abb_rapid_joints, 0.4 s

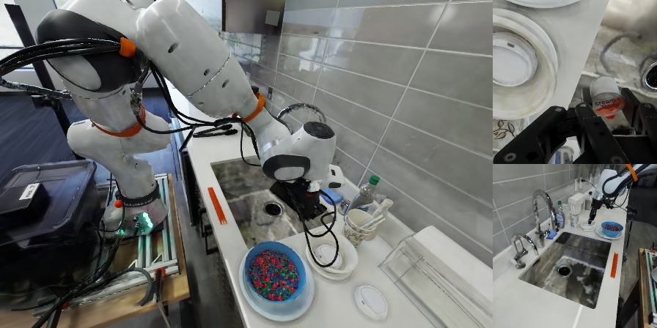R joints -91 26 61 -130 -22 150 -34, 508 -252 123, 21 10 -97, -30 95 3, 35. Camera 123 -609 634, 33 75 -57, 93 -36 7
MoveAbsJ [-91.4,26.3,60.7,-130.4,-21.8,149.8,-34.5], vmax, fine, tool0;
g_MoveTo 35.2;

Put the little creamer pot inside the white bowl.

MoveAbsJ [-85.4,33.0,51.3,-120.0,-23.6,152.5,-32.2], vmax, fine, tool0;
g_MoveTo 33.7;
